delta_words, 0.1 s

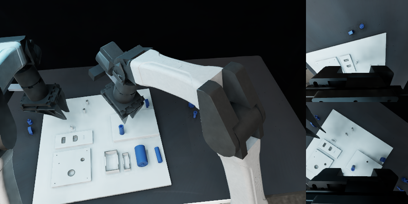R -73 608 457, -25 93 26, 73 0 68, 28. L -269 613 479, 10 100 -1, 7 0 100, 27. Camera 707, 0 76 65, 100 0 0

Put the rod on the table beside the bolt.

R left 23 up 5 near 2 tipaway 2 ccw 4 tipleft 1 close 1 L right 0
